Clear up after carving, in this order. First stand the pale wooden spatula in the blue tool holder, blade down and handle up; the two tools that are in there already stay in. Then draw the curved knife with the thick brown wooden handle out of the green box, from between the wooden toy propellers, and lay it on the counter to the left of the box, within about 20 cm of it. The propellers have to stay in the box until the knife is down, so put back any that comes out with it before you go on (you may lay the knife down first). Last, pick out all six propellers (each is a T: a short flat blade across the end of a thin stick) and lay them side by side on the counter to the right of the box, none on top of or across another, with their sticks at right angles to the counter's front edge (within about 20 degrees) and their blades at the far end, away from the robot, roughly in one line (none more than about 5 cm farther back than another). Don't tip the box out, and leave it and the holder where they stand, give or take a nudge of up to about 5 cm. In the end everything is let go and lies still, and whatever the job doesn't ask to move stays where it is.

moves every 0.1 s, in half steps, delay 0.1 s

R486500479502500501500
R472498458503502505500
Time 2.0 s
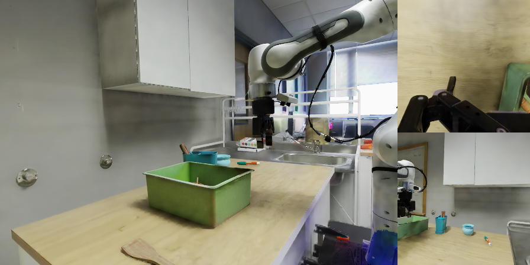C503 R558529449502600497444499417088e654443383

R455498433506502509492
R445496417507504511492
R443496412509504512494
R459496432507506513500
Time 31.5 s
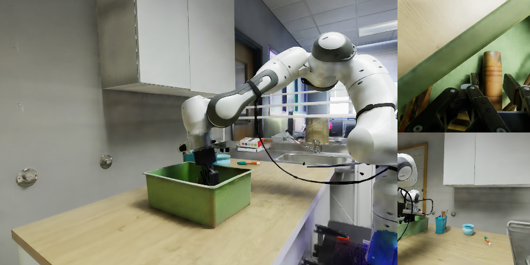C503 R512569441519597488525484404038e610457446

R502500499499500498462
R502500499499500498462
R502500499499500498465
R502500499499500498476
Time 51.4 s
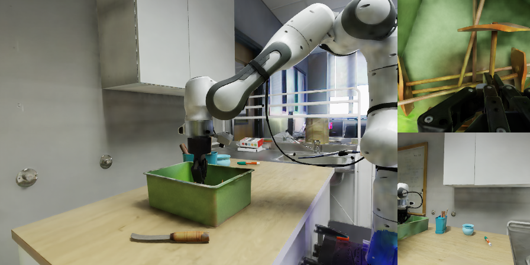C503 R500556429498600501478500402005e609442408

R511348495
R513348494
R513392494
R511440495495498497495
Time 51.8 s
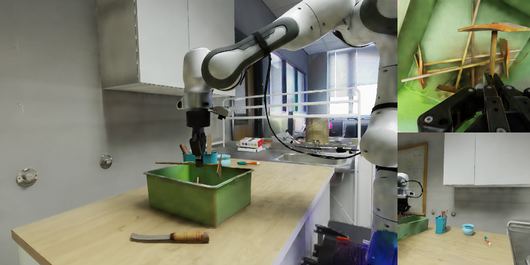C503 R500534429498600502478502402005e614440400

R511478493493498496495
R511498493493498496495
R509502494493500496495
R509502494493500496495
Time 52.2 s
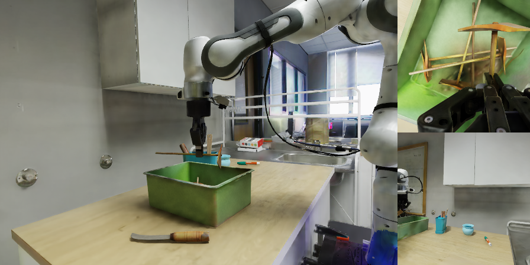C503 R501529429498600503479503402005e616440397

R505500495493500496495
R501500496
R497498497
R495498495
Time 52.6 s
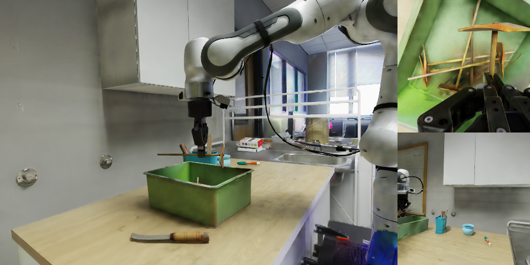C503 R502529429500600500479500402005e616440398

R495500495
R495502497
hold
hold
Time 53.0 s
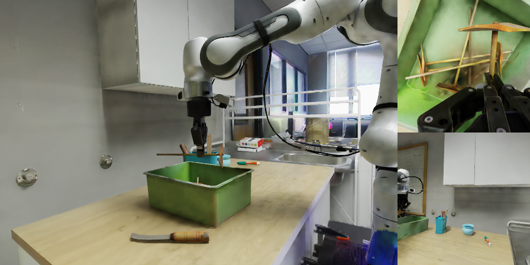C503 R501529428500600500479500402005e615440398

hold
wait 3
R512492513500510500495
R523484525500518500495
R540472543498532501495
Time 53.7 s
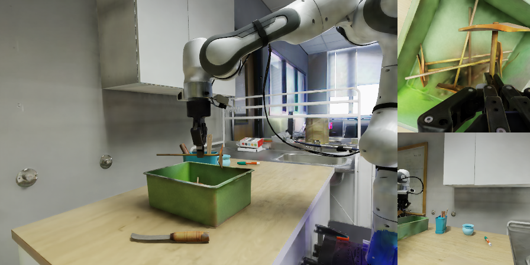C503 R502529429500600499478499402005e615440398

R555462558498544501495
R550464549501538502495
R555462550501542502495
R561462550501546502495
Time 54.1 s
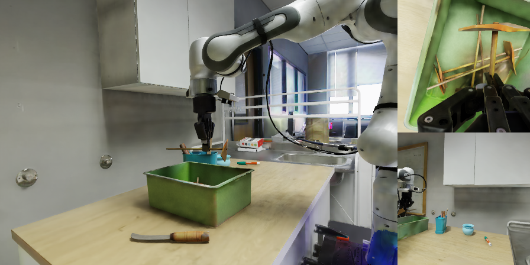C503 R507525437500600496463497407005e617439397

R556470541501540502495
R562470548501542502495
R567472550499548502495
R559480542500542500495
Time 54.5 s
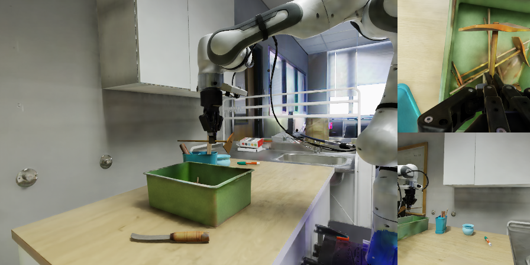C503 R513520444499600495446495416005e620439394

R562480548501544502495
R565480551499548502495
R558484540499540502495
R564482545499544502495
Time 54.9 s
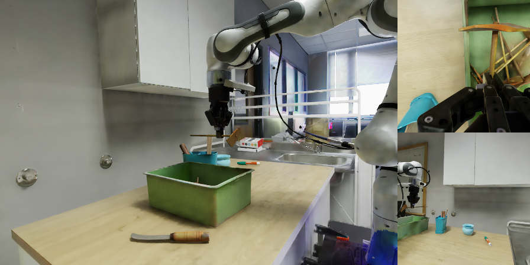C503 R520516453497600494430494429005e622439392

R567482550499548502495
R558486538501540502495
R562486546499542504495
R565486549499548504495
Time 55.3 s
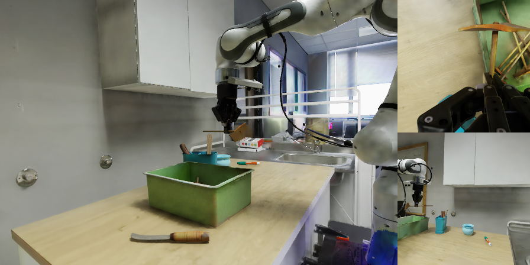C503 R527513461495600493418492443005e623439390

R558490538499542502495
R561492544499544502495
R565492549499548504495
R556494539499540504495
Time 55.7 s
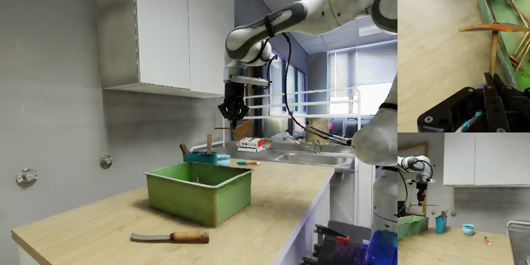C503 R534511469493599493409491460005e624439389

R561494544499544504495
R565496549499548504495
R556498539501540504495
R559500544501544504495
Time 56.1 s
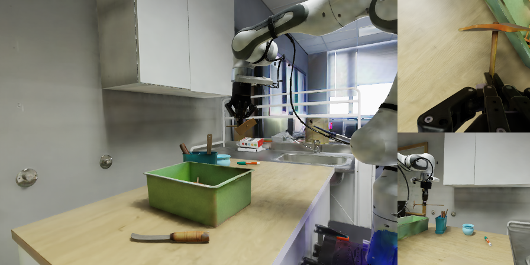C503 R542509477490599493403489479005e624439389

R561500550502548506495
R552502540502542506495e515500488
R555502550502544508495e516500490
R556504555502548508495
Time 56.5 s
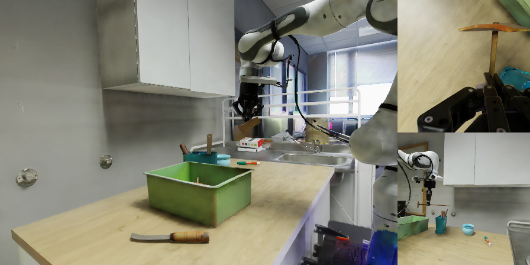C503 R550509485488599494401488498005e625439389

R546506548504540507495
R552508555503544505495
R555510560504548507495
R547510552503542505495
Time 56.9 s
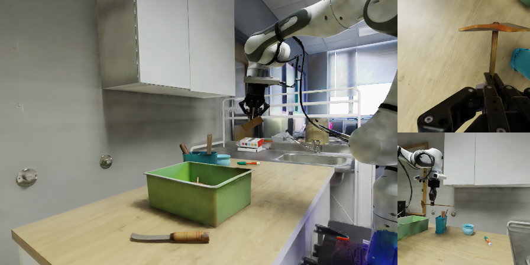C503 R557508492486599496402486517005e626439390

R551510559504544507495
R552510565504546507495
R544510557503540505495
R547512562503544505495
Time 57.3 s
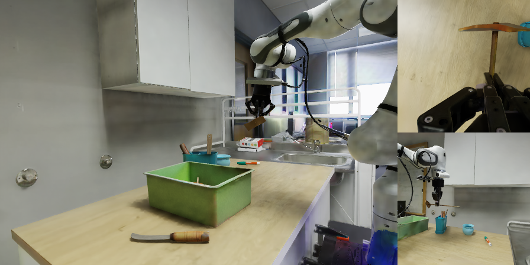C503 R565508501483599500408485536005e626439391

R551512567504548507495
R542510557505540505495
R549514561505542505495
R553516567505548505495
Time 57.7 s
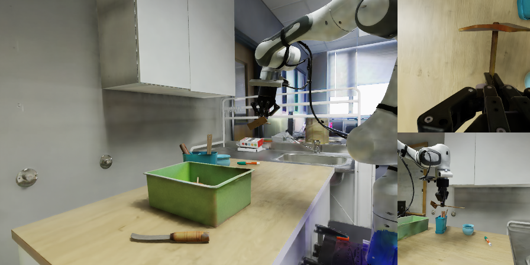C503 R572508509482598504417482553005e625438393

R544516557505540505495
R549520561505544503495
R555524566505548503495
R546522556505540503495
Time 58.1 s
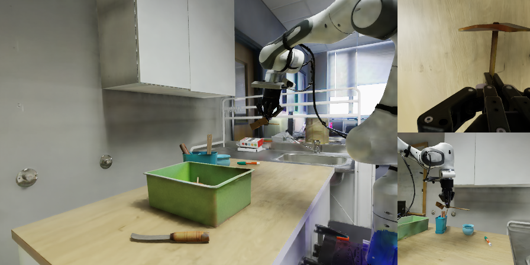C503 R579510517480598509430480568005e625438396

R551528561505542503495
R557534566506548500495
R547530552506540500495
R550536555506542500495
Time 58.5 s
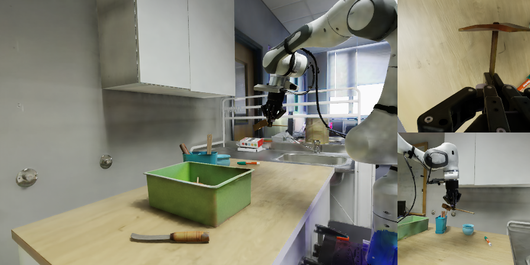C503 R585512525481597513445478581005e626438399

R555542558506546500495
R545536546506538498495
R548544549506542498495
R552550555506548500495
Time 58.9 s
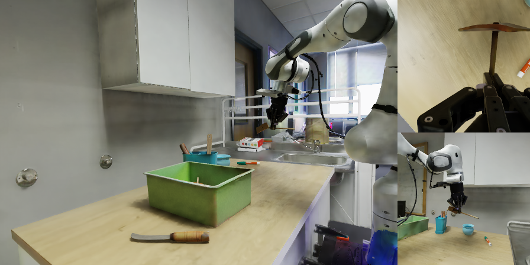C503 R591516532482597518462477589005e626438403

R543542544506540498495
R545550546506542498495
R546556550508546498495
R538548542508538498495
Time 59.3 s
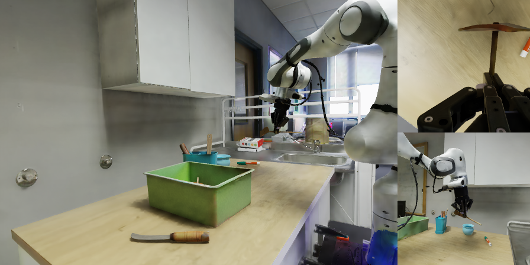C503 R598522539486597522481475595005e627439408

R540558541508540500495
R541562545508544500495
R535554538508538498495
R537562540506540498495
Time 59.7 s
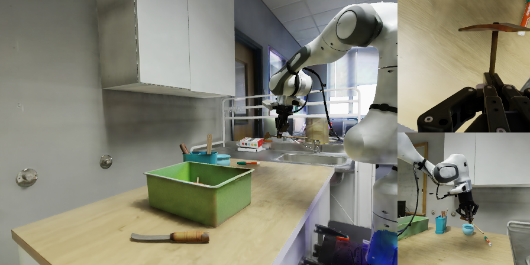C503 R604529546490596526500474596005e628439413

R538566544508544500495
R533556537508538500495
R534562541508540500495
R537566544508544498495
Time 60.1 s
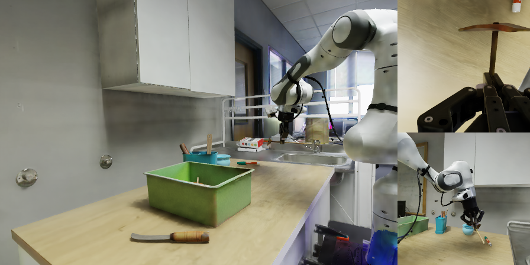C503 R609537552496596529518472594005e629441420

R529556538508536498495
R530560544508538500495
R534562551508542500495
R531552548508538500495
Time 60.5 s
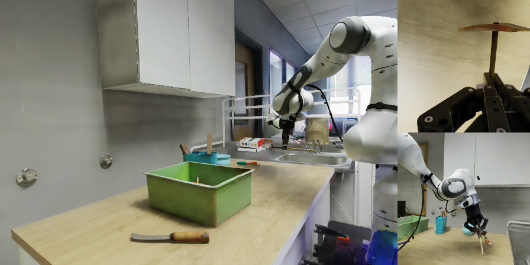C503 R615546556503595531536470589005e631443426

R530558550508538500495
R524560550508536500495
R518558545508532500495
R505558536508522500495
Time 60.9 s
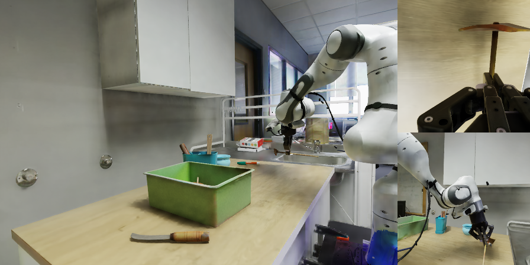C503 R621554561510595531552469580005e632446434

R497552528508512500495
R493544519506506500495e483516529
R491536515506502500495e481512522
R490528511
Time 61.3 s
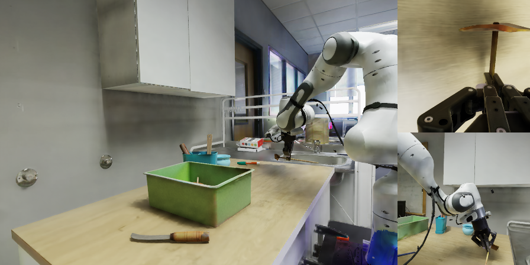C503 R623561564512594531557468575005e632449439

R488524509
R487522507
R489522507
R489520507
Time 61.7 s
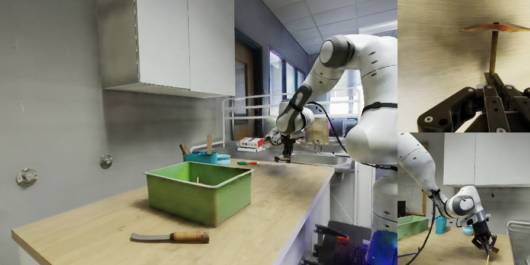C503 R623565565512594531557468575005e631450441

R491518505
R491514505504500501520
R491510505504500501520
R491506505506500500518
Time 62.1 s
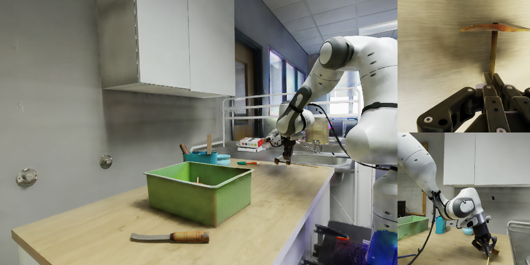C503 R623567565512594531557468575012e631451442

R489504505506500500508
R491504505
R491504505
R492506502
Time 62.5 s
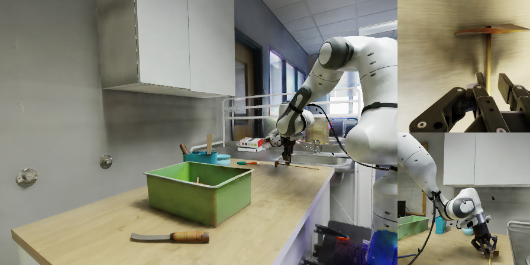C503 R622567565512594532557467575025e631451443

R496504499
R499504496
R501500496
R503500495
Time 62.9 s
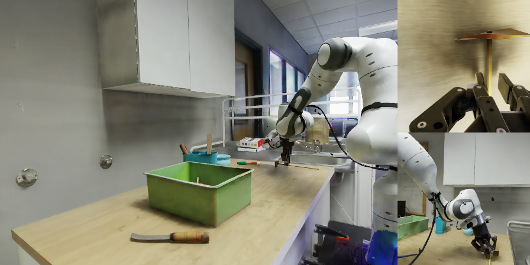C503 R621568566512594533557466575025e630451443

R503498495
R501498496
R501496496
R501496496
R501496498
R501496498
R501496498
R501496498
R501496498
hold
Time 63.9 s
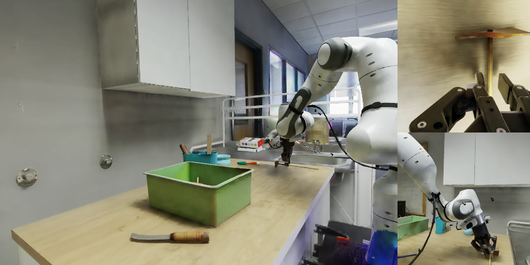C503 R621568566512593533557466574025e630451443

hold
hold
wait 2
R494476493
R490452486
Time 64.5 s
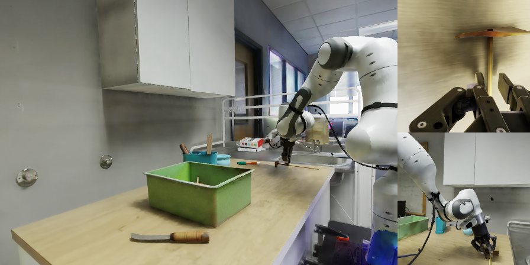C503 R621567566512593534557466574025e630450442

R478430473498490501500
R468416459496482501500
R460424451494466502500
R459436447494454500500
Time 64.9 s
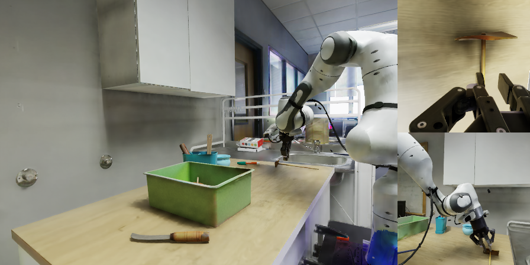C503 R618558564510593536554464576025e630448437

R461450446494446500500
R461458448494444500500
R459460449494442500500
R458458451494440502500
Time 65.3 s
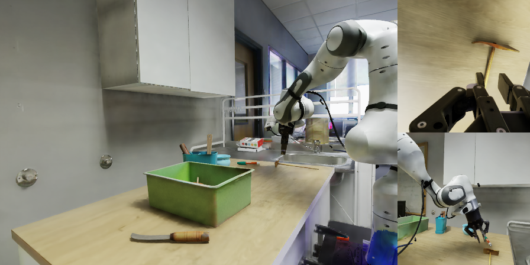C503 R613549558502593537534465587025e630443428

R456458452494440502500
R456456452494440502500
R457454454494440502500
R455454454494438502500
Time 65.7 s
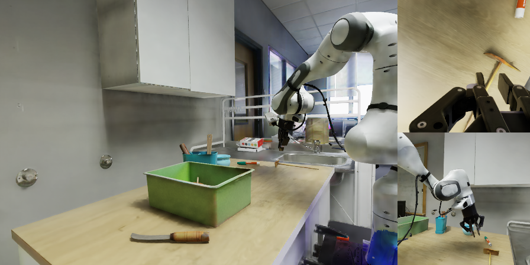C503 R607543552492594534508466594025e629441421

R453454455494438502500
R451454455496438501500
R447456456497438503500
R443456457497438503500
